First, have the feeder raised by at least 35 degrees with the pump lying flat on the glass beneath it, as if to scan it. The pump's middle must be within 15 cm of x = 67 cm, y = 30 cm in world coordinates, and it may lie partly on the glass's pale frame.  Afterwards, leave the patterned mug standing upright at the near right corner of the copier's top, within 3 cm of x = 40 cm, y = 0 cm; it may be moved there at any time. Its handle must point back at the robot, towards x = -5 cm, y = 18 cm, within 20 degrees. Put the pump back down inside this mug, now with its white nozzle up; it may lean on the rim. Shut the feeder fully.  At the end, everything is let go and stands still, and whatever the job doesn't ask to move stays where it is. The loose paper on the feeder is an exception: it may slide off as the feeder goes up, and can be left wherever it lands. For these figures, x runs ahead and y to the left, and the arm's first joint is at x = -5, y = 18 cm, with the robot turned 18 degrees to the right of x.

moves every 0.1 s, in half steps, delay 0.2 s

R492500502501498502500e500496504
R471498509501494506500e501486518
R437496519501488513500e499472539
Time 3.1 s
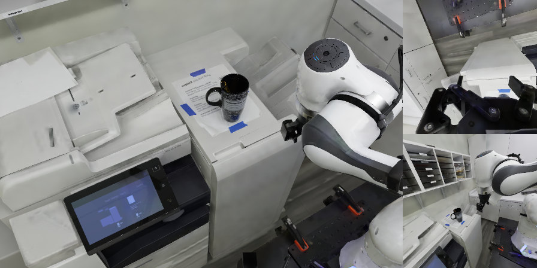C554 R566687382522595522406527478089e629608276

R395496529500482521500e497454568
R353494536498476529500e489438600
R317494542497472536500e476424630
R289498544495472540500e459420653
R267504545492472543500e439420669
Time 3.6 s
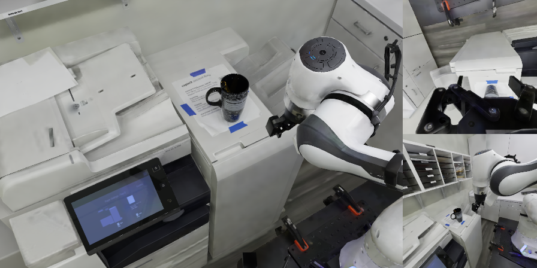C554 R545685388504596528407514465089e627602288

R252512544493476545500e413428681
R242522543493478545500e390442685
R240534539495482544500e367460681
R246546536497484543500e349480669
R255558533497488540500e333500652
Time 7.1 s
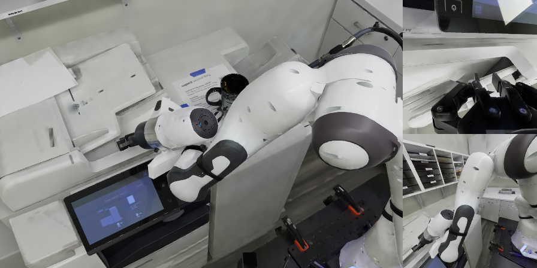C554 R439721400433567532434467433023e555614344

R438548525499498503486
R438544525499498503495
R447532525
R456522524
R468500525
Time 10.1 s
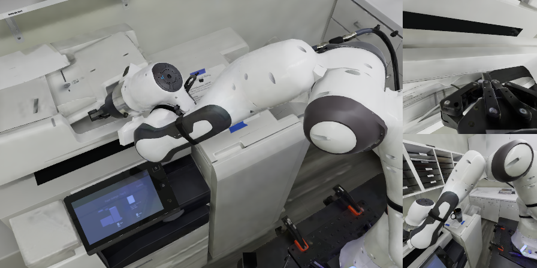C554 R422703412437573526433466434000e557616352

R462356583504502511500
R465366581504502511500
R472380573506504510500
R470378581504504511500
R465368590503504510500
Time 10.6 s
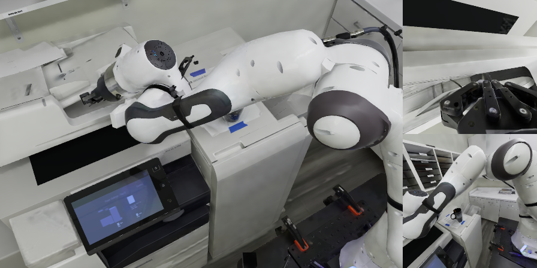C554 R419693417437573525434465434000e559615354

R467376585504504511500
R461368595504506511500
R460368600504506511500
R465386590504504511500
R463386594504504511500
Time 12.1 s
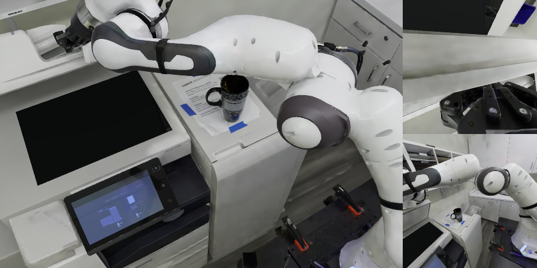C554 R408665438438575523433464435000e551630362

R495460537505504509500
R497462536505504509500
R499462535505504509500
R499462535505504509500
R499464535505504509500
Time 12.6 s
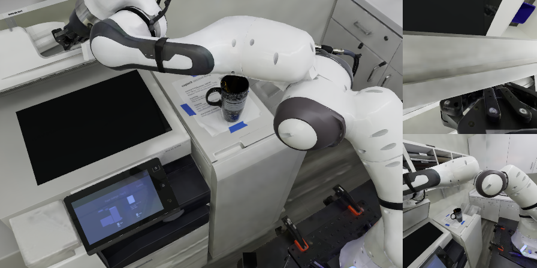C554 R408665438438575523433464435000e550631362

R499464535505504509500
R516450525505504509500
R535436517505504509500
R561416503505504509500
R586398491505504509500
R609394483503504505500
R624400477
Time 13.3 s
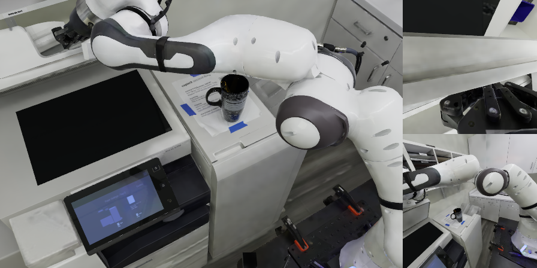C554 R410659437435573523434462435000e554625361

R625412474502506499500
R632442466498506492514
R633472456493508488500
R628490454492508486500
R634504457491510484496
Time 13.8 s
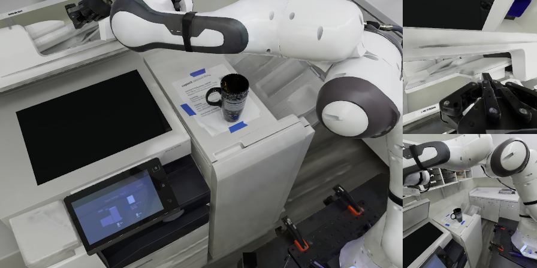C554 R425644435435572526433462436013e567610355

R638512460488512482493
R645516460487514480494
R619516468489512483500
R620518470486516483500
R623522470485518481500
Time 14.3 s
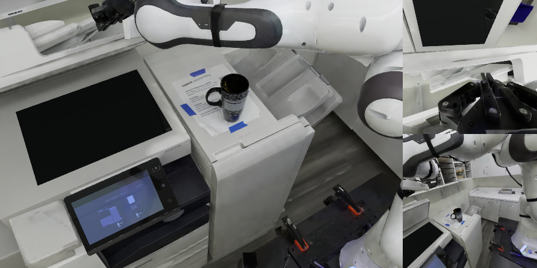C554 R441644430441577525428464440007e578601348

R630526471484520479500
R613522473486516483500
R615524477486518483508
R620528481485518481508
R630534483483520477507
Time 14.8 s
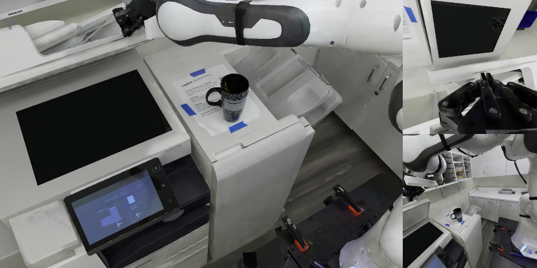C554 R455646428448582523423467446009e585596343

R609526485488518482500
R608530488488520482505
R610536492487520480505
R620544497485522477505
R602534498489518481500
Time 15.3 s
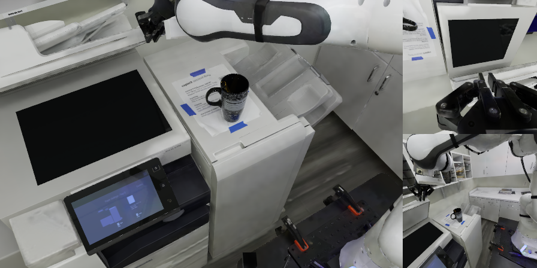C554 R470652428459589519416470455020e590594339

R603536504488520479505
R606540505489520476505
R615548509488522475500
R600538506490520478500
R601540508490522478505
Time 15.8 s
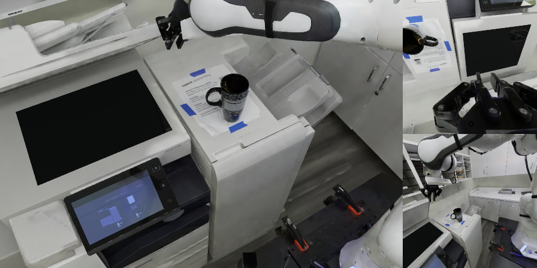C554 R482659430468593515410475463025e592593339

R605540508489522476505
R613546510488524475505
R599536509490520478500
R599538509490520478505
R602542510490520478505
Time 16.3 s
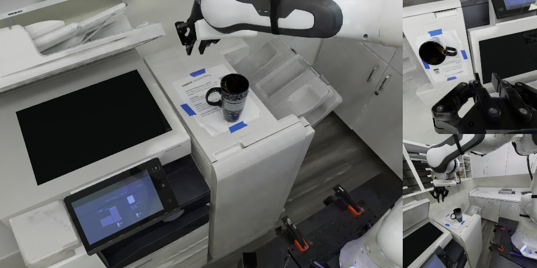C554 R497667434479597510405483473031e594593340

R608548513488522475505
R594540512490520478500
R592544513491520480500
R591548516491520480500
R599556518490520478500
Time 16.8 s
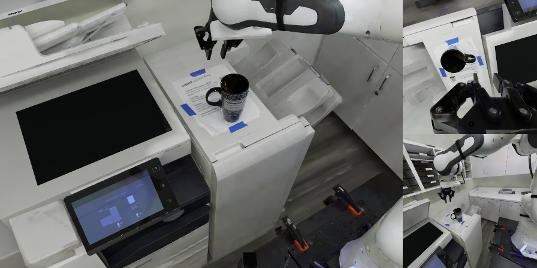C554 R509673437488599505403489480036e594594341

R583544513494516481500
R578544514495514482500
R572540510497512486500
R569540509497512486500
R567536509498510488500
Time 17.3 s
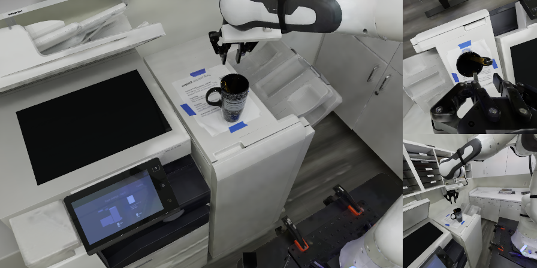C554 R520682440495600501401495486036e594594344

R553526505499508489500
R547522506500506491500
R542520506502504492500
R542520506502504492500
R541520507503504494500
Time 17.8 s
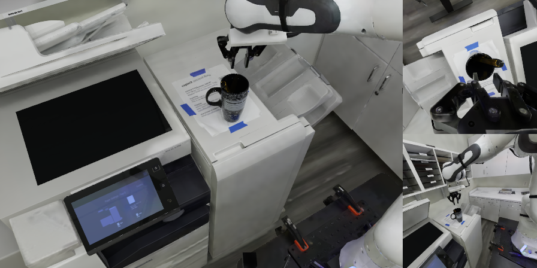C554 R525686442497600499401497489036e594595345

R541520507503502494500
R539520508503502494500
R539520508503502494500
R536516507503502494500
R532510505503502494500
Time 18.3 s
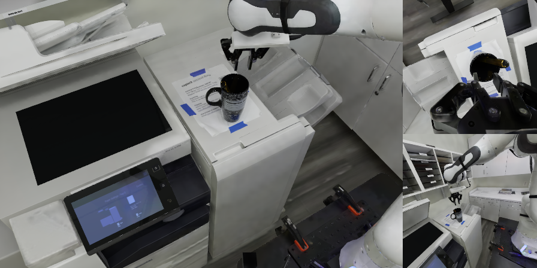C554 R527689442497600499401497490036e594595345

R530506504503502494500
R527504503503502494500
R527504503503502494500
R527504503503502494500
R523504501
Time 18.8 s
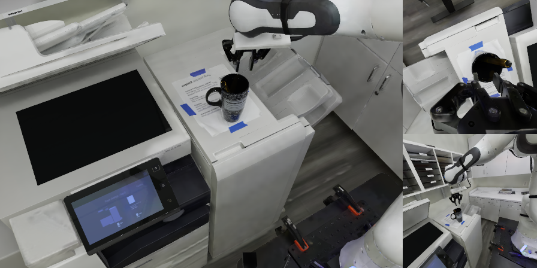C554 R528690443498600499401498490036e594595346

R515500498
R506498494
R501496493
R499494494
R499494494
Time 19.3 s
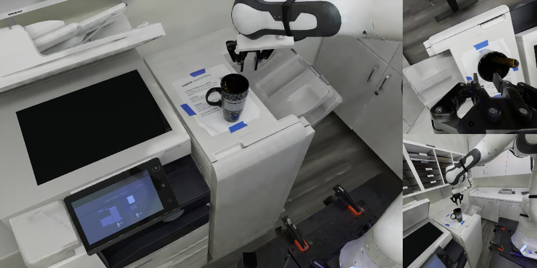C554 R531691444501600500401501490036e594595345

R501496497
hold
hold
hold
hold
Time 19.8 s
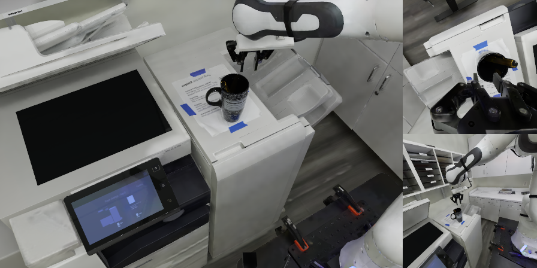C554 R531690443500600500400500491036e595594345

hold
R500522504500496500500
R503544505500492500500
R504572507500488500500
R506592510500484500500
R504596511498484501500
R502592512497486499500
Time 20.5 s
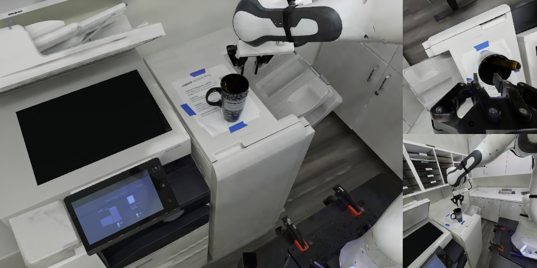C554 R532699443500600501401500488036e594595346

R500564512498490501500
R498550513498492501500
R497542511498494501500
R499530510498494501500
R498520508498494501500
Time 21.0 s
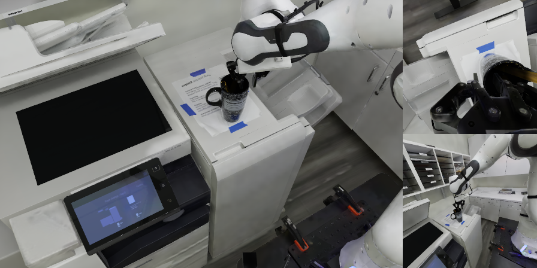C554 R532710443501600500401501486036e592596349

R498512508498494501464
R498508508499494503464
R498506508499494503466
R498506508498494501476
R499506507498496501485
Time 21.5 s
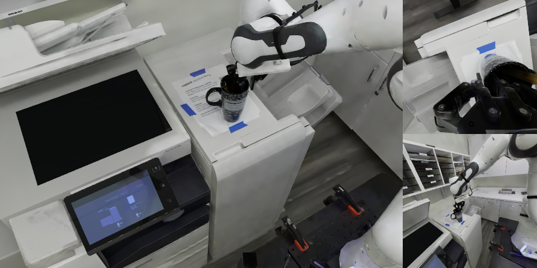C554 R532711444501600501401501484012e591597350

R497506504498498501493
R499506503498498501493
R499506503498498501493
R499506503
R497506502
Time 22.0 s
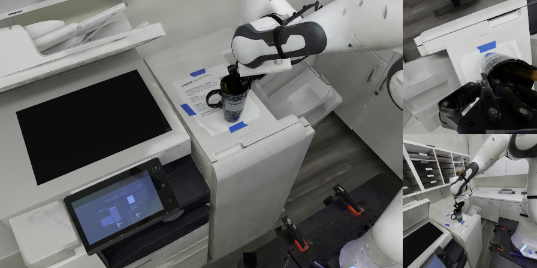C554 R533711444500600501401500483007e591597350

R497506502
R497506502
R496492500
R497478499
R497464499
R497450499
R497450499
R498454501
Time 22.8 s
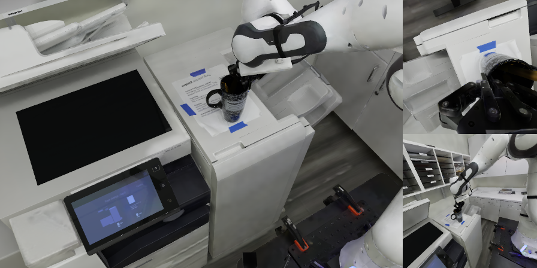C554 R532711444500600500402500482007e591597351

R497456499
R497460499
R497460499
R497460499
R497462499
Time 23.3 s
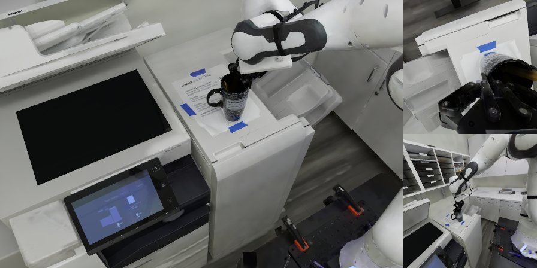C554 R533709445500600499402500482007e591597350

R500470496
R502482495
R503492494
R503502496
R503508496
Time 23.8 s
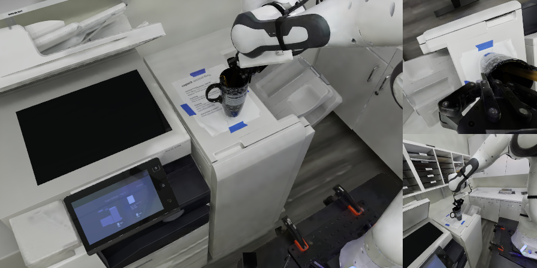C554 R532704445500600500402500482007e592596349

R503508496
R503508496
R502506499
hold
hold
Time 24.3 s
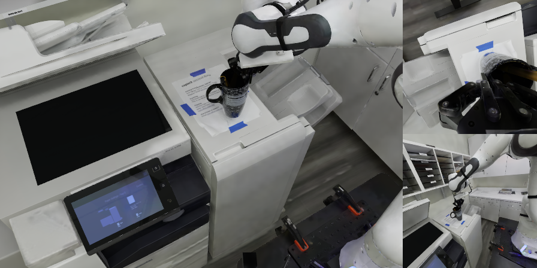C554 R532705444500600499402500482007e592596349

R497500504
R497500504
R503500505502492499494
R506500506502480499494
R513500507500464500494
R518500508501452502494
R523500508501446502494
R524500507501442502494
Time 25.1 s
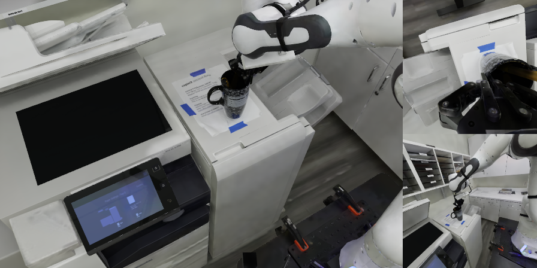C554 R534705444501600500405501468007e593596349

R525498504501440502494
R524498503499440503494
R524496503499440503494
R522496502499440503494
R521496500499440503494
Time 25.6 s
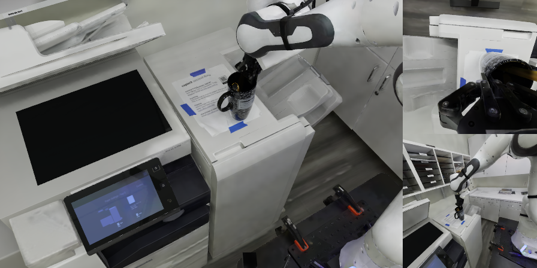C554 R537706445501600500419501441007e593596349

R517496497499438503494
R516496496499438503494
R516496496499440503494
R515496494499440503494
R515496494499440503494
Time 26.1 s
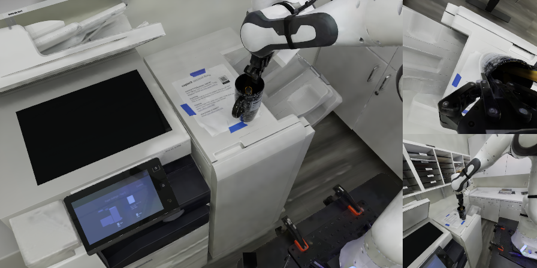C554 R540706446502600500445501416007e594596348

R516496491497440504494
R516496491497440504494
R515496489497440504494
R514496488497438504494
R512496484497438504494
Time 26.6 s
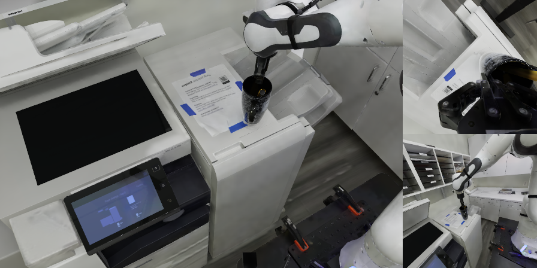C554 R543706445502600501481501402007e595595347

R512496484497440504494
R511498483497440504494
R513498482497440504494
R512502480497440504494
R512504480497440504494
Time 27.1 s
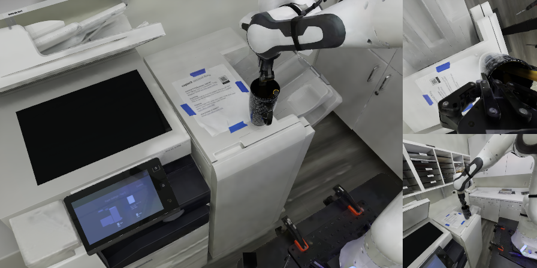C554 R544706443502600500513500401007e596594346

R512510477499440503494
R512514480500440504494
R509510483500456504494
R508512486499464503494
R506510490499472503494
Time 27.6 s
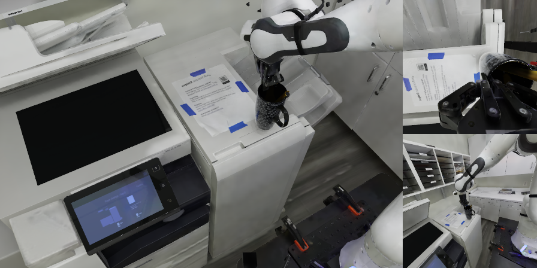C554 R546708440502600500545499411007e597594344

R507512492499474503494
R506510494500478504494
R504510495500482504494
R503512498500486504494
R502510499499490503494
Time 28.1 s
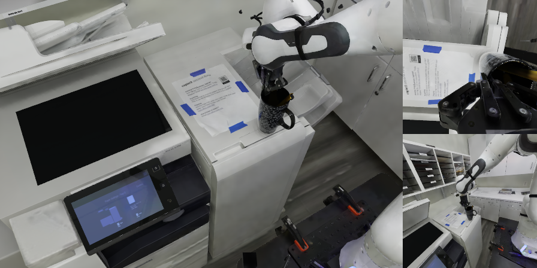C554 R547711438502600500556499417007e598594344

R502506499499492503494
R502506499499494503494
R502506499499494503494
R502506499499494503494
R502506499499494503494
R502506499
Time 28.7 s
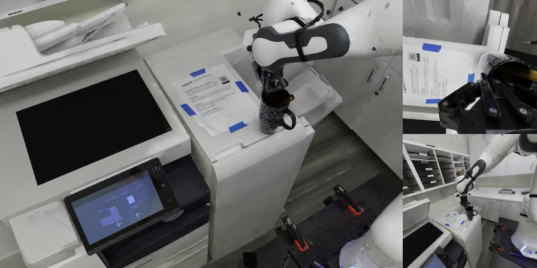C554 R547712438501600500558499418007e598594344

R502506499
R502506499
R500506500
R500506500
R500506500
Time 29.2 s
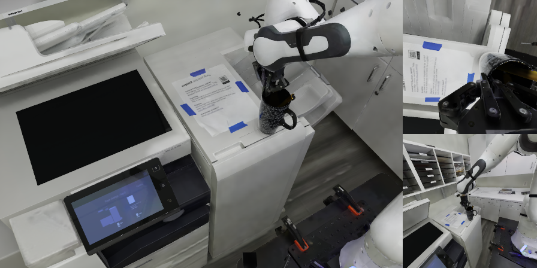C554 R547712438500600500559500419007e598594344

R500506500
R500506500
R500506500
R500506500
R500506500500500500527
R500506500500500500527
R500506500500500500527
R498502501500500500518
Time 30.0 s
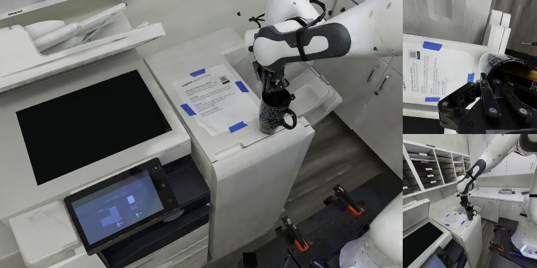C554 R547712438500600500559500420016e598594344

R497496504500500500509
R496494505
R496494505
R496494505
R496494505
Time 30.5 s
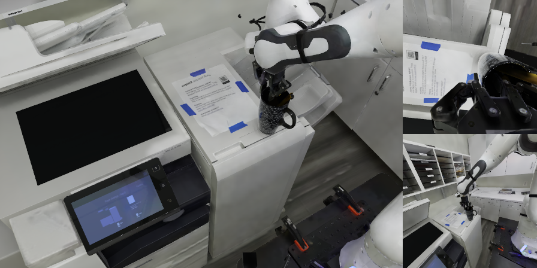C554 R548713438500600500559500420034e598594344

R497496504
R497498502
hold
R499476498
R499454498
R501426493501500497500
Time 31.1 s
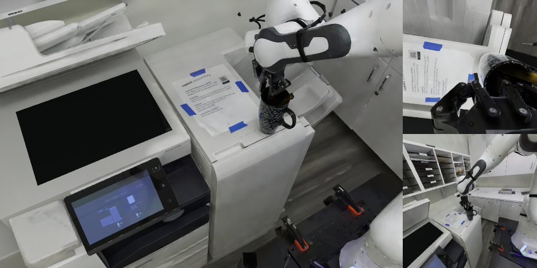C554 R547712439500600501559501420034e598593343

R504406486503500496500
R511406475511498491500
R519414464520498487500
R528440452531498482500
R534464438538498479500
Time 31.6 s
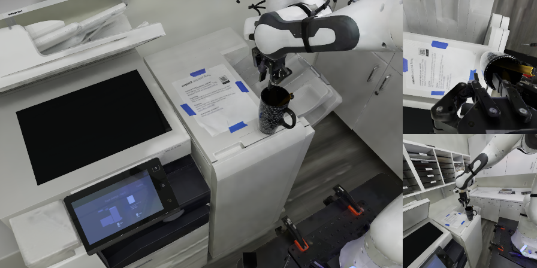C554 R546699440501600505561503421034e601592338

R536482429545498477505
R537490427550498479505
R538494428553496480505
R541494429554496481500
R543492433554496481500
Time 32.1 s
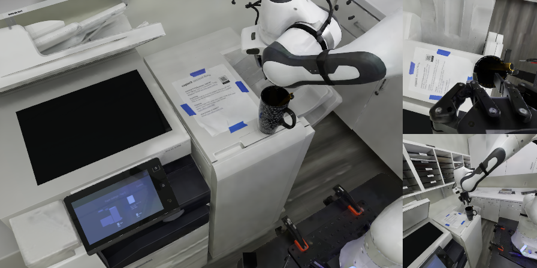C554 R549694432515595529566512426039e607590324

R543492437550496483500
R537492452540498489500
R535492460535498492500
R533490468533498493500
R529492475530500492500
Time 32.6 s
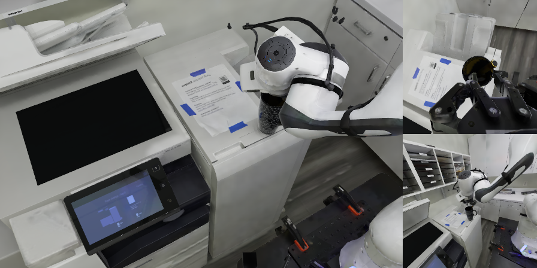C554 R553693422524581554571523434040e612592308

R527494474527500494500
R523494476525500495500
R524494477525500495500
R525492479525498495500
R523494483521500497500
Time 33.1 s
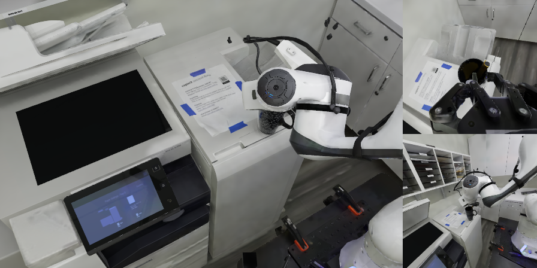C554 R555692418527573563574526438040e613593302

R521494488518500499500
R519494494512502500500
R517496497510502501500
R515496498508502502500
R515498498508502502500
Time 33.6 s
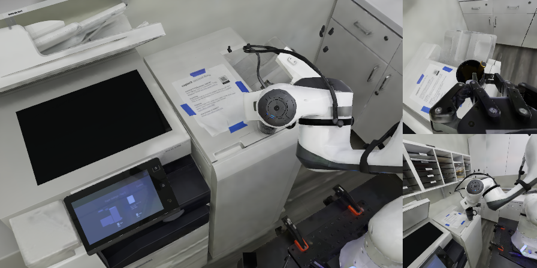C554 R556692416528569567575528440040e614594298

R512498498506502503500
R505498497
hold
hold
hold
